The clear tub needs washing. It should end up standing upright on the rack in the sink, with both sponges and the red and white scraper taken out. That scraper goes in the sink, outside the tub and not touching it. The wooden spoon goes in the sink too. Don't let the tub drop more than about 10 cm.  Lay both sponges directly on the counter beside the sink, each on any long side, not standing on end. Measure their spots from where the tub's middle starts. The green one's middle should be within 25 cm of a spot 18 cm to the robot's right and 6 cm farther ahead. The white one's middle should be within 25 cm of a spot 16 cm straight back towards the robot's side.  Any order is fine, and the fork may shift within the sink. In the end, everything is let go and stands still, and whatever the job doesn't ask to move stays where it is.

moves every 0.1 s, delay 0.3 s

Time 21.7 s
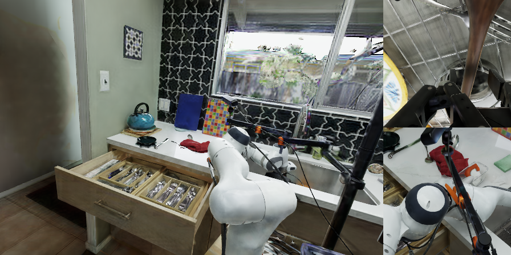C516 R662668513531595509428517568045e543576445

R465441493490482487506
R465442495488482489506
R464447502487483490511
R463449505486484491506
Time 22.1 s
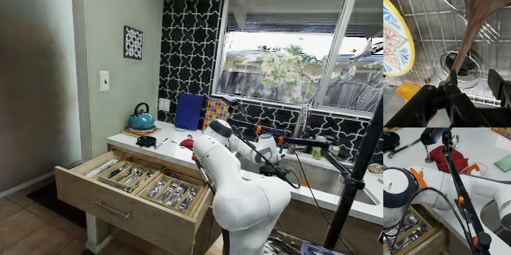C516 R649648510549587509420540545046e523570439

R459452509483484492510
R457454512482484492505
R456458515480484492510
R454462517479484493506
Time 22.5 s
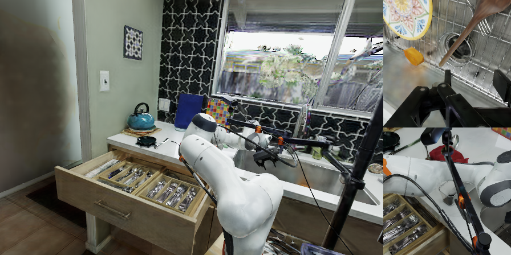C516 R633626514559581506419558513058e508564431

R452466516479484494510
R451468516479484495505
R448471511479484496510
R445473510478484498506
